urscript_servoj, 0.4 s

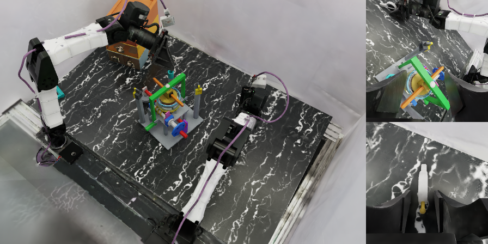R joints 7 148 105 19 -20 -9, 654 -183 19, 81 43 -39, 47 -88 1, 44. L joints -17 103 99 -30 43 -11, 410 52 290, 37 -83 -41, -65 -55 53, 68. Camera -167 -423 1105, 42 31 -85, 60 -80 1
servoj([0.1179, 2.5820, 1.8257, 0.3341, -0.3550, -0.1508]) # right
rq_move(132) # right
servoj([-0.2939, 1.7917, 1.7192, -0.5266, 0.7527, -0.1846]) # left
rq_move(63) # left

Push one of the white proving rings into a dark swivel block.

servoj([0.1180, 2.5907, 1.8380, 0.3361, -0.3561, -0.1502]) # right
rq_move(143) # right
